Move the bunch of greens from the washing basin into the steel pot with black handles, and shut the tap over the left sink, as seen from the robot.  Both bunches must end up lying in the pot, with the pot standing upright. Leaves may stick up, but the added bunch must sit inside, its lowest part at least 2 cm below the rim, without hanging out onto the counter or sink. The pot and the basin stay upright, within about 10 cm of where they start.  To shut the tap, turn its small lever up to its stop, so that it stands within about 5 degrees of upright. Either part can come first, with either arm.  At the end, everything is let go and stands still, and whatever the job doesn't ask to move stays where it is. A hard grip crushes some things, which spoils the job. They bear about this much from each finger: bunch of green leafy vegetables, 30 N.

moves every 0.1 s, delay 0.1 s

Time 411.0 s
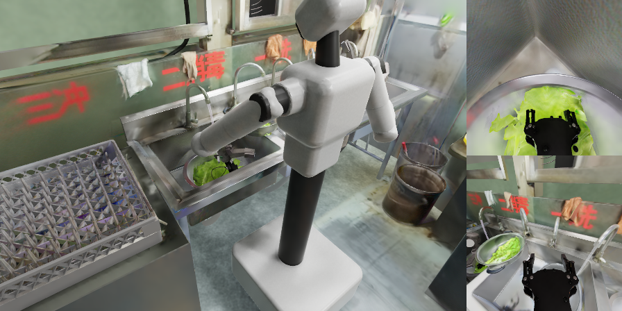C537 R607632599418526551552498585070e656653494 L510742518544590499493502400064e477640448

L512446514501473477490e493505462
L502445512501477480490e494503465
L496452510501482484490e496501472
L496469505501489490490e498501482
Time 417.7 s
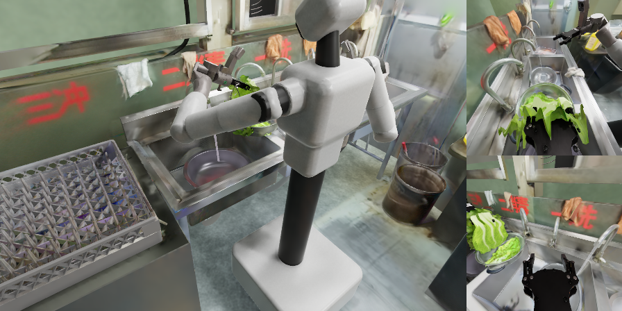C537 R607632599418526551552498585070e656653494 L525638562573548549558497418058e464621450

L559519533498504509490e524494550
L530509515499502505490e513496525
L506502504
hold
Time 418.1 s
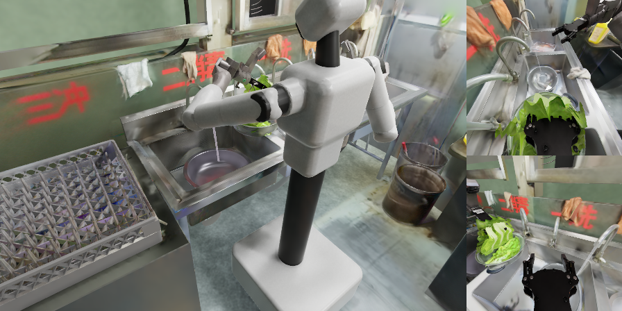C537 R607632599418526551552498585070e656653494 L543643572570555546555500416056e471620464

hold
hold
hold
L508508506498500501490e506498509
L524523518495500506490e518493528
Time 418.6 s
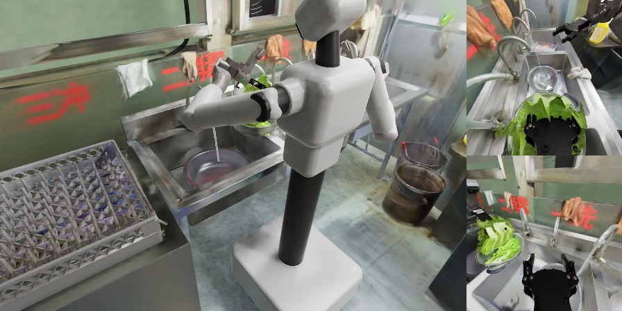C537 R607632599418526551552498585070e656653494 L543644573569555546555500417056e473619467

L538534525492500510490e529488541
L534529519493500510490e527489535
L517513508497500505490e514494516
L504503502
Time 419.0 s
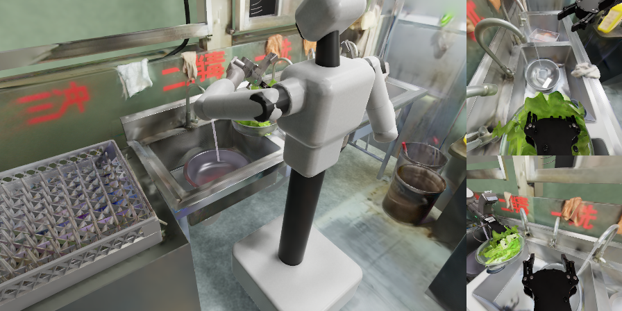C537 R607632599418526551552498585070e656653494 L554654580562566542556500417055e480617477

hold
hold
hold
L503515502498500504490e507499506
L507543505494500513490e520498517
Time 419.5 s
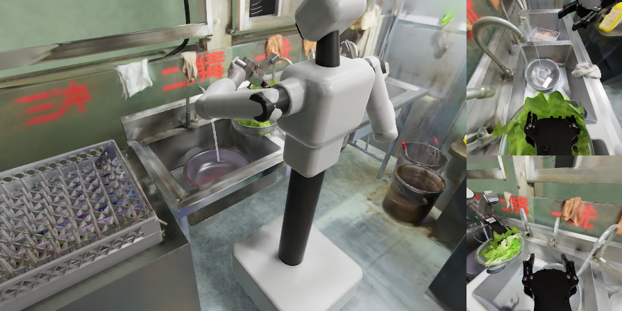C537 R607632599418526551552498585070e656653494 L554655580561567542556500417054e481616478

L508550504493500515490e525498520
L506527501496500508490e515499511
L501507500
hold
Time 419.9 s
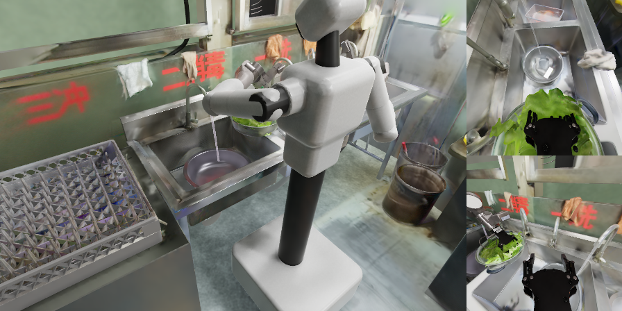C537 R607632599418526551552498585070e656653494 L556668582551577537556502417053e487616483

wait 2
L498504499
L497506498
L497507498
L498507497
L499507497
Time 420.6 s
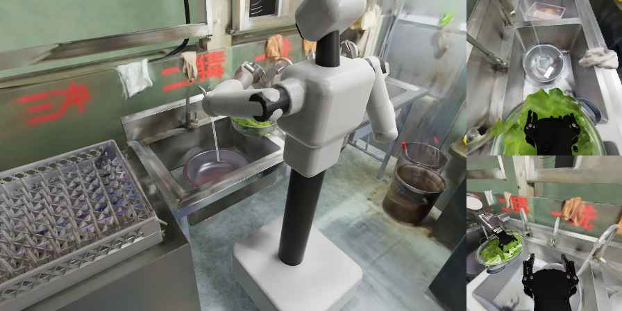C537 R607632599418526551552498585070e656653494 L555670581551578537557503418053e487617482

L498506497
L498506498
L499505498
L499506498
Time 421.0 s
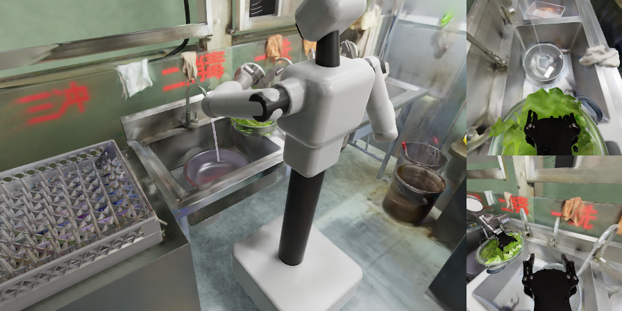C537 R607632599418526551552498585070e656653494 L554672581551577537556503418053e486617481

L498506497
L498506497
L498506498
L499506498
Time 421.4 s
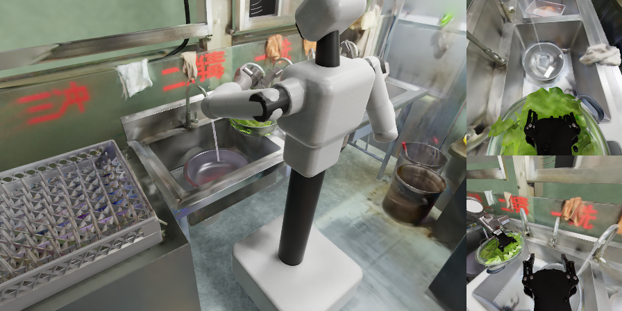C537 R607632599418526551552498585070e656653494 L554673580551577537556503417053e486618481

L499506497
L498506497e497497499
L498505498500500500462e497496500
L498502499500500501474
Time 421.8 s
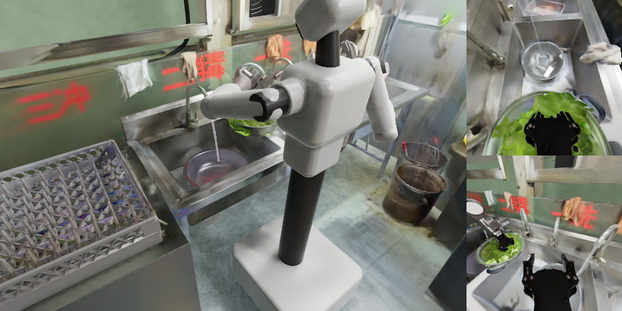C537 R607632599418526551552498585070e656653494 L553675579551577537556502417014e485618480

L499501500500500501486
L499501499
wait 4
L500501500499500500540
L500500500499500500540
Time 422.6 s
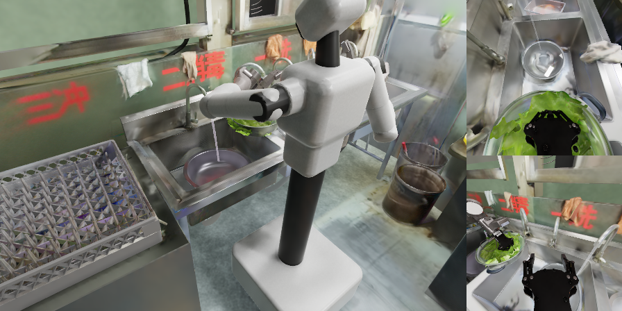C537 R607632599418526551552498585070e656653494 L553675579551578537556503418008e485617480

L500500500500500500540
L501500500500500499540
L501500500500500499529
L501500500500500500516
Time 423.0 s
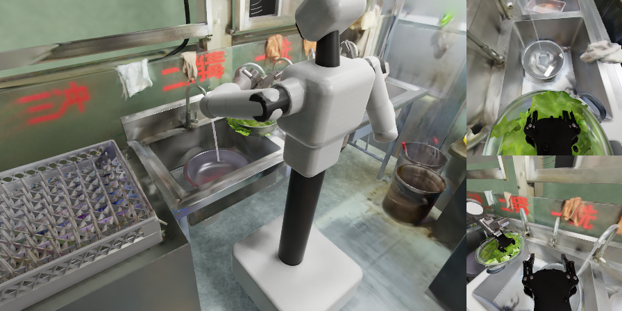C537 R607632599418526551552498585070e656653494 L553676579551578537556503418060e485617480

hold
hold
hold
L497481497502500494500e490502491
L485438489507501482500e470507470
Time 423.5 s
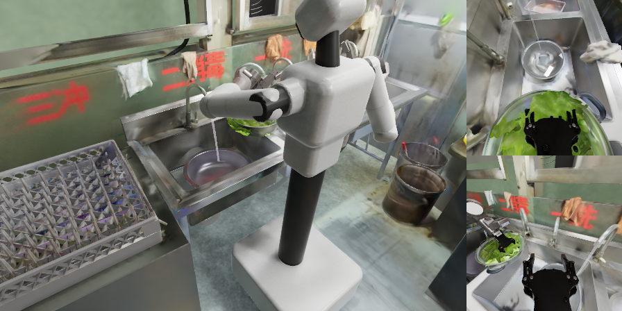C537 R607632599418526551552498585070e656653494 L553673579553576537556502417069e482618477

L467401480514502476500e456509450
L462410481515501482500e463506454
L480455489508500492500e483503476
L496490496
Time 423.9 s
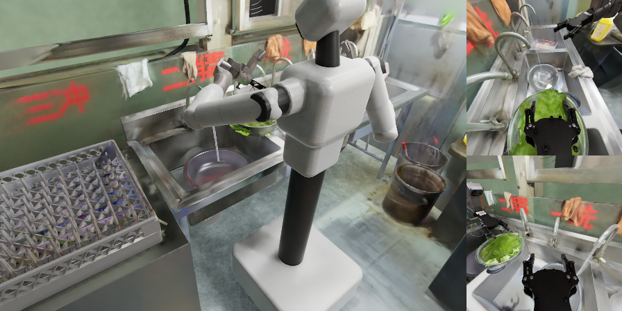C537 R607632599418526551552498585070e656653494 L542644573569556546555501417069e472620466

L502500498
hold
hold
hold
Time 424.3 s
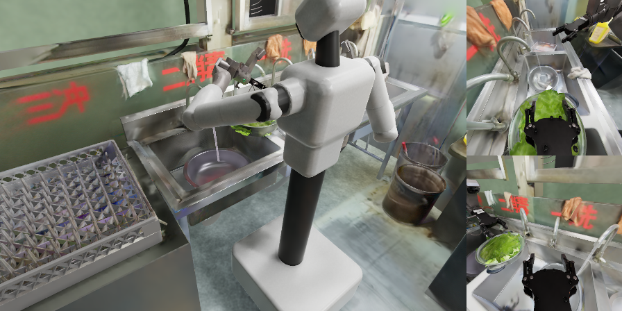C537 R607632599418526551552498585070e656653494 L542643572570555546555501416069e471620464

hold
hold
hold
hold
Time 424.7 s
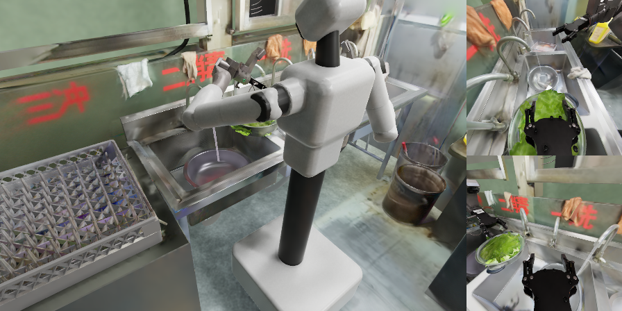C537 R607632599418526551552498585070e656653494 L542643572570555546555501416069e471620464

hold
hold
hold
hold
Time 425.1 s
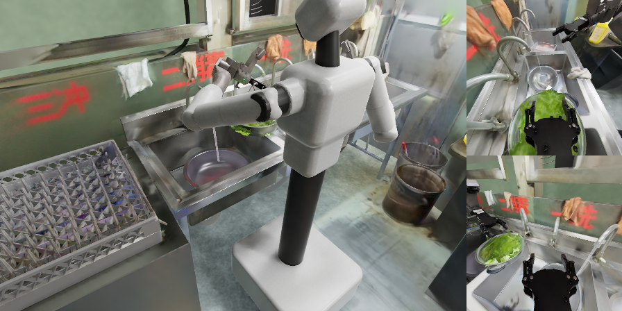C537 R607632599418526551552498585070e656653494 L542643572570555546555501416069e471620464

hold
hold
hold
hold
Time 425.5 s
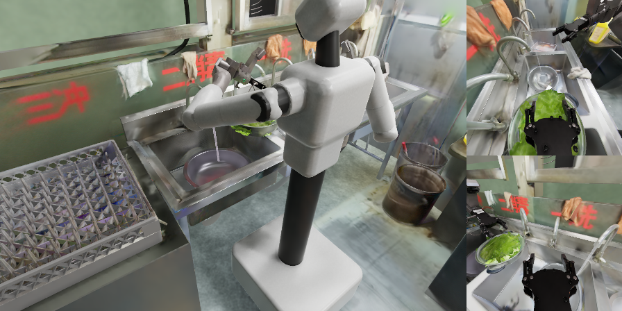C537 R607632599418526551552498585070e656653494 L542643572570555546555501416069e471620464

done
